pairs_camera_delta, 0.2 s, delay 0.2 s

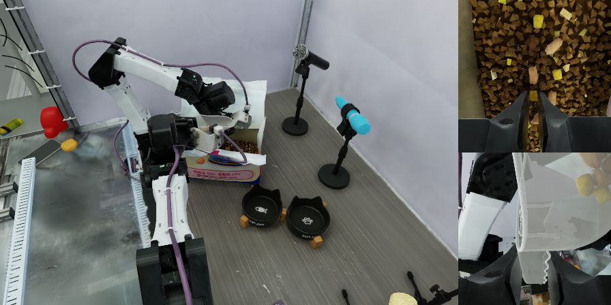R -150 -85 819, 14 -57 81, 11 82 56, 26. L -24 -24 1040, 48 66 58, -12 71 -70, 7. Camera 843, 0 -70 -72

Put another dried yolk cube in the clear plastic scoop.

R: position x=+0 y=+0 z=+0 rotation rx=+0.1 ry=+0.0 rz=+0.0 grip=-26 | L: position x=-1 y=-17 z=-15 rotation rx=+0.0 ry=-0.5 rz=+0.5 grip=-7
